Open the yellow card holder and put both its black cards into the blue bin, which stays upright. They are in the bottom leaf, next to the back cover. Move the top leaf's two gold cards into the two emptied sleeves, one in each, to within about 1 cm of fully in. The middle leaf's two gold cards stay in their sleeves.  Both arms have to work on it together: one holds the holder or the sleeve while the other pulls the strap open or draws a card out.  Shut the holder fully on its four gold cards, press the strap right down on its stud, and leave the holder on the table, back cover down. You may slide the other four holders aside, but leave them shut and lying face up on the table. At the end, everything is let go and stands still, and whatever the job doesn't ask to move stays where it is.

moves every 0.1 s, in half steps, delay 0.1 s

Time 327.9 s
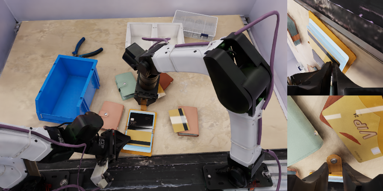C558 R502674348495598521598509485020 L489669310575566505434575495000

R499474493
R499464488503500499500
R496456487504500500500
R493454483506502501500
R489454481508502502500 L497504501
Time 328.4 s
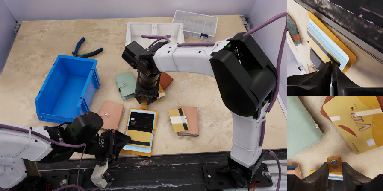C558 R502670347496597524599508485020 L489669310575566504434575495000

R489458477508504502500 L497504501
R489462474508504502500 L497504501
R488466471508504502500 L497504501
R489472469510506503500 L497504501
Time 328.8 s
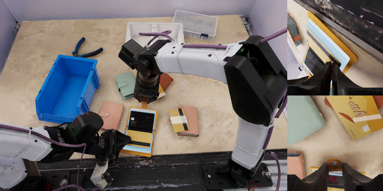C558 R502663345497595530599507487020 L490669310575566504434575495000

R489476465510506503500 L497504501
R488478462510508503500 L497504501
R487480460510506503500 L497504501
R484484460509506505500 L497504501
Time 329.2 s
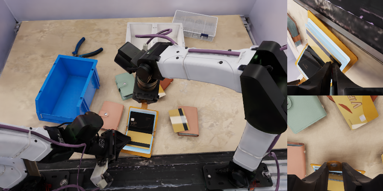C558 R502657341499593538599506487020 L490669309575566504434575495000

R484494469504506506500 L496504503
R484504478499506506500 L496504503
R485510486495506506500 L496504503
R483512489494504508500 L496504503
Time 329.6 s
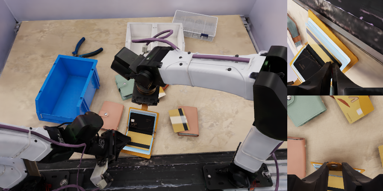C558 R502654338501590543599506487020 L490669309575566503434575495000

R483512489494504508500 L496504503
R482512491494502508500 L496504503
R482512491494502508500 L496504503
R482512491494502508500 L496504503
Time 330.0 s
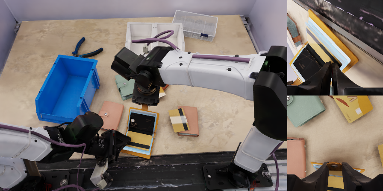C558 R503654338501590543599506485020 L490669309575566503434575495000

R488506489496502507500 L496504503
R493498487499502506500 L496504503
R494494481504502506500 L496504503
R493490478506500505500 L496504503
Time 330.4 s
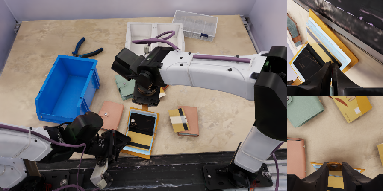C558 R503654337501590543599506484020 L490669309575566503434575495000

R490488475509498505500 L496504503
R489488474510500503500 L498504504
R487488473510500503500 L498504504
R487490473508502502500 L497502505
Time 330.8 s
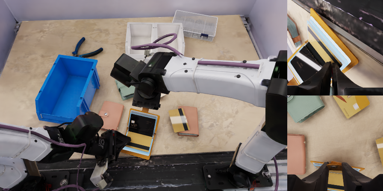C558 R503652334501588547599507484020 L490669309575566503434575495000

R487494473508502502500 L497504505
R488496471508502502500 L497504505
R487498473509502505500 L497502505
R488500476507502504500 L497502505
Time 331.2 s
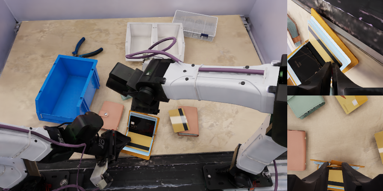C558 R502650330503585553599506485020 L490669309575566503434575495000

R489502478504502505500 L497502505
R490504479504502502500 L497502505
R490504479504502502500 L497502505
R489504477503502504500 L497502505
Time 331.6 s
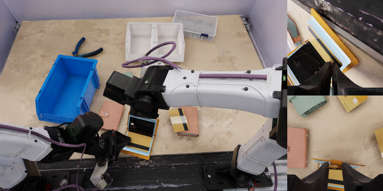C558 R502649328503582558599507485020 L490669309575566503434575495000

R492506480 L497502505
R492508485 L497502505
R494510490495502504500 L497502505
R494510490495502504500 L497502505
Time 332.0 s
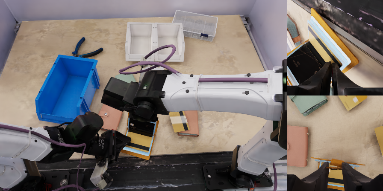C558 R501648326503580560599507486021 L490669309575566503434575495000

R494510490495502504500 L497502505
R493510492495502504500 L497502505
R493510492 L497502505
R495510493 L497502505
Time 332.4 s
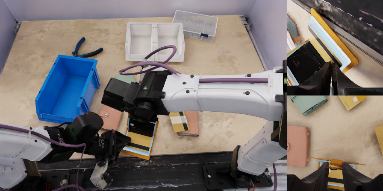C558 R501648326503580560599508485021 L490669309575566503434575495000

R495510493 L497502505
R494506486497500501500 L497502505
R493504478 L497502505
R494504472500500500500 L497502505
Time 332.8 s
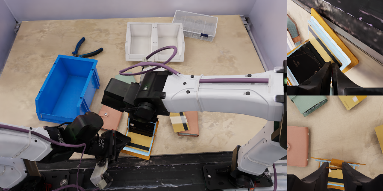C558 R501648326503579561598508484021 L490669309575566503434575495000

R494506468 L497502505
R496508469500500500500 L497502505
R497510471 L497502505
R498512477 L497502505
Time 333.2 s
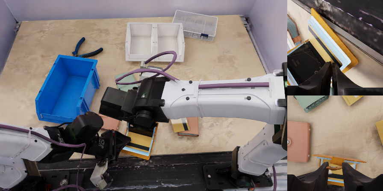C558 R500648323502578563598509485022 L490669309575566503434575495000

R499512475496500498500 L497502505
R498514472 L498502504
R498516472496500498500 L497502505
R499516475495500497500 L497502505
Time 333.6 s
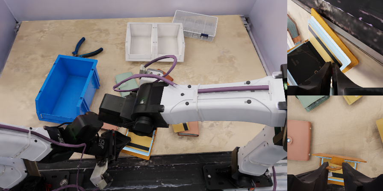C558 R500647321502576565598510485022 L490669309575566503434575495000

R501516480492500498500 L497504505
R502516487493500496490 L497502505
R503516490493500496490 L497502505
R503516490493500496490 L497502505
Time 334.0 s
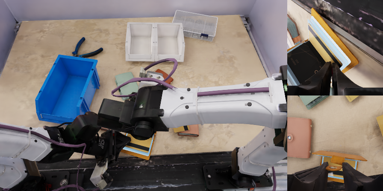C558 R499647319502576565598511485022 L490669309575566503434575495000

R503516490493500496490 L497502505
R503516490493500496504 L498502504
R503516490493500496500 L497502505
R503514490492504494500 L497502505
R501514489492506489490 L497502505
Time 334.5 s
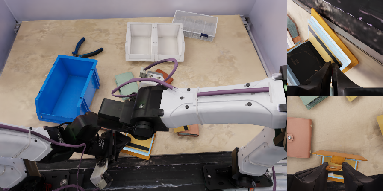C558 R499647319502576565598511484022 L490669309575566503434575495000

R500512487491510486504 L498502504
R500510487490512484500 L497502505
R497510487493512483500 L498502504
R497508492495510484500 L498502504
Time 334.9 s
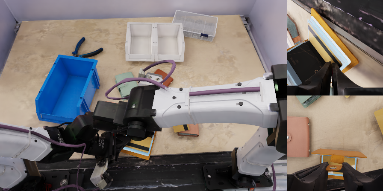C558 R499648317507577563597508479022 L490669309575566503434575495000

R497506492497506483500 L498502504
R496506494499502484500 L497502505
R498504499501500485500 L498502504
R501502507505498487500 L498502504
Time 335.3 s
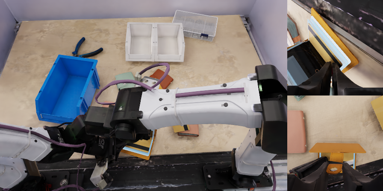C558 R498649314513580559597503474021 L489669309575566503434575495000

R502498514506498488500 L498502504
R502496521508498488500 L498502504
R501494525510496489500 L498502504
R502494526513496488500 L498502504
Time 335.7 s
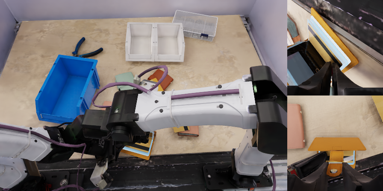C558 R498650311514582556596502473020 L489669309575566503434575495000

R502492526512494490500 L498502504
R502492526512494490500 L498502504
R502488526512494495500
R502488523511494497500 L497504501
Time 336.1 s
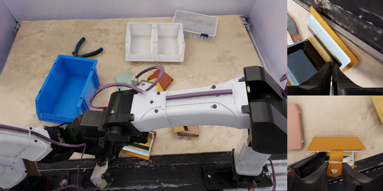C558 R498651312516581556596499473020 L489669309575566504434575495000

R501488521510496498500
R501488516510498498500
R500490509507498499500
R498492504
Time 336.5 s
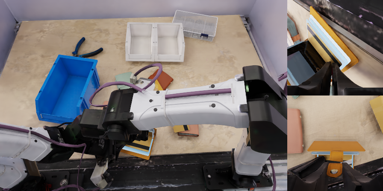C558 R498650314517579559597498475020 L489669310575566504434575495000

R497494501
R498494499
R498494499
R498494499
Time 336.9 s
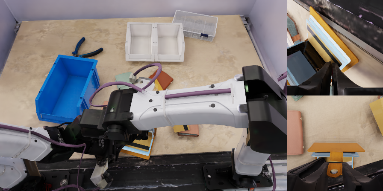C558 R498650315517578560597498476020 L489669310575566504434575495000

R497496501
R499496502
R499496502
R500496500
R498496499
R498496499
R500496500
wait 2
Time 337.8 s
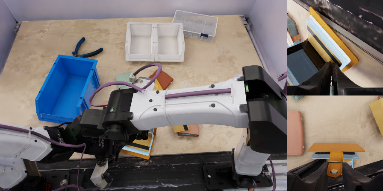C558 R498649315517578560597498476020 L489669310575566504434575495000

hold
R498502495
R497506487
R497508483
R496512478
R496514478
R496516478
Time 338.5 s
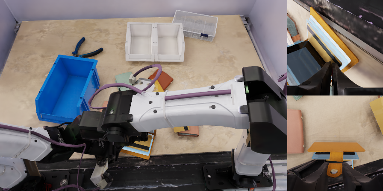C558 R498649313516578560597499476020 L489669310575566504434575495000

R496520478
R498522479
R497522483 L497504501
R498520486
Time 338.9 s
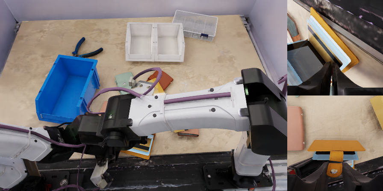C558 R497650312516578561597499476020 L489669309575566504434575495000

R499520488
R499520488
R499520488
R500520491
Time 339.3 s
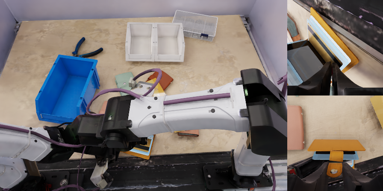C558 R497650311516578561597499476020 L489669309575566504434575495000

R502518492
R505516496
R504516497
R504514500
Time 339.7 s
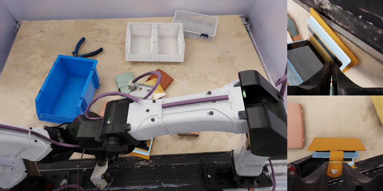C558 R497650310516577561597500476020 L489669309575566504434575495000

R504512500
R504510500
R503508499
R504506497
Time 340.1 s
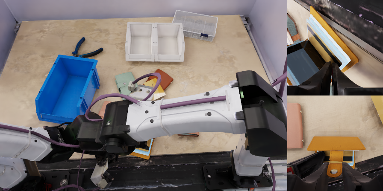C558 R497651310516577562597499475020 L489669310575566505434575495000

R502504496
R502502496
R502500496
R502502496
R502500496
R502500496
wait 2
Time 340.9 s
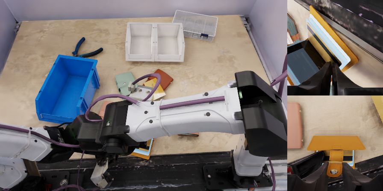C558 R497652310516577561597499475020 L489669310575566505434575495000

hold
hold
hold
hold
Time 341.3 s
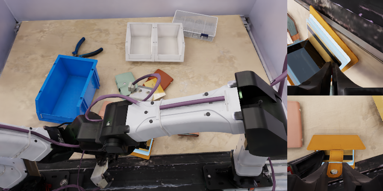C558 R497652310516578561597499475020 L489669310575566505434575495000

hold
R503494511
R505488521
R507484530499500502500
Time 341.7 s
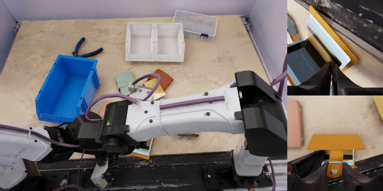C558 R497652310516578560597499475020 L489669310574566505434575495000

R509480539
R510478541499500502500 L500502496
R510474541 L500504496
R511476539498498504500 L500504496
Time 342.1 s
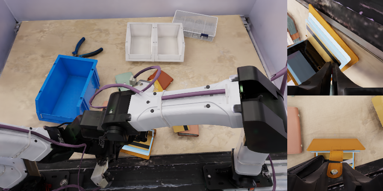C558 R498652314518580557597497474020 L489669310574567506434575495000

R509476539497496505500 L501502494
R510476537495496506500 L501502494
R510476537495496506500 L501504494
R510480537494496508500 L501504494
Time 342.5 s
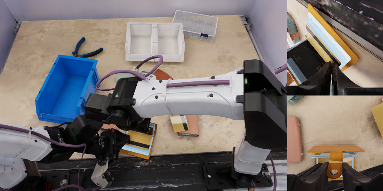C558 R499652320518583554596496474020 L489669311574567506434575495000

R510482534494496508500 L501502494
R510484534494496508500 L501502494
R510484532495496506500 L501502494
R511486531495496506500 L501502494
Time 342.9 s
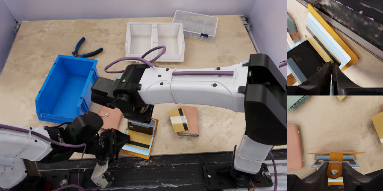C558 R501653325516586548596496474020 L489669311574567506434575495000

R509486527497496505500 L501502494
R508486524497496505500 L501504494
R507484517503496504500 L501504494
R506484519503496504500 L501502494
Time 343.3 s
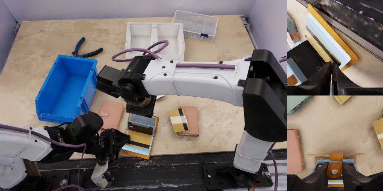C558 R502654328515589543596497474020 L489669311574567506434575495000

R508486520503496504500 L501502494
R508486524 L501504494
R508488524503498504500 L501502494
R506486519 L501502494
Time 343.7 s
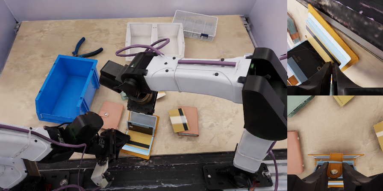C558 R502654330513591540597497475020 L489669311574567506434575495000

R505484516506498501500 L501502494
R504484513509498500500 L501504494
R504484513509498500500 L501504494
R504484513509498500500 L501502494
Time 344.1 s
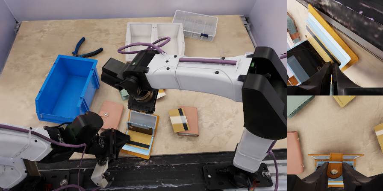C558 R502654331512591539597498475020 L489669311574567506434575495000

R504484513509498500500 L501502494
R505484512509500500500 L501502494
R505484512509500500500 L501502494
R505484512509500500500 L501502494
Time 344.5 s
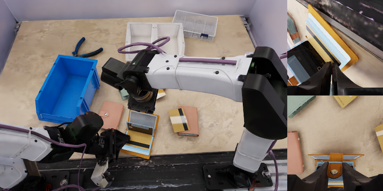C558 R502654331512591539597498476020 L489669311574567506434575495000

R506484510509500500500 L501502494
R506486510507502499500 L501504494
R506488510507502499500 L501504494
R504492509505502498500 L500504496
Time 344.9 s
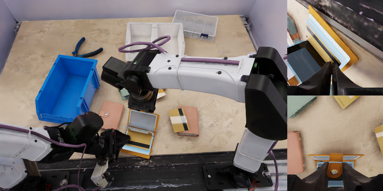C558 R502653331511591540597498477020 L489669310574567506434575495000

R504494506 L500504496
R504494506 L500504496
R504494505 L500502496
R503494504 L500502496
